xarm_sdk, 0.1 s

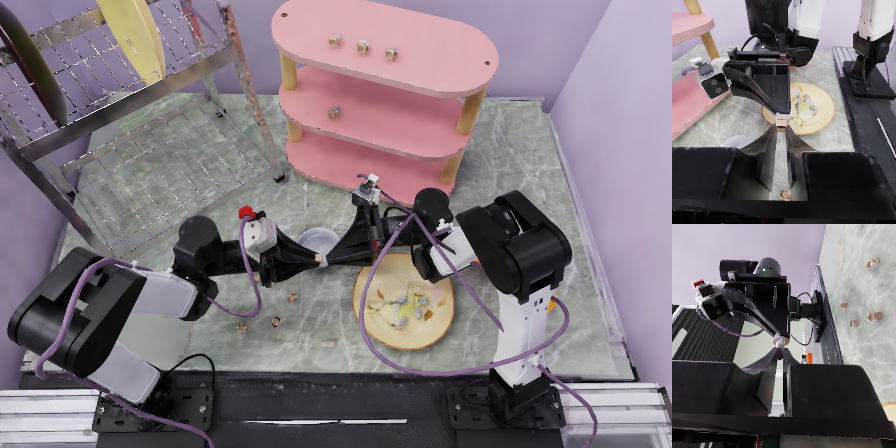R 236 -4 149, -11 99 0, 0 0 -100, 8. L 228 34 153, 11 -99 0, -99 -11 0, 13. Camera -174 7 947, 51 -2 -86, -1 -100 1
right.set_servo_cartesian([236.3, -4.3, 149.4, -89.8, -0.1, 6.3])
right.set_gripper_position(81)
left.set_servo_cartesian([228.2, 33.6, 153.1, 89.2, -89.8, 7.2])
left.set_gripper_position(122)

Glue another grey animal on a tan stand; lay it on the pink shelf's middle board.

right.set_servo_cartesian([233.6, 2.2, 146.6, -90.1, 0.5, 6.6])
right.set_gripper_position(9)
left.set_servo_cartesian([228.2, 33.6, 152.9, 94.3, -89.7, 2.1])
left.set_gripper_position(69)
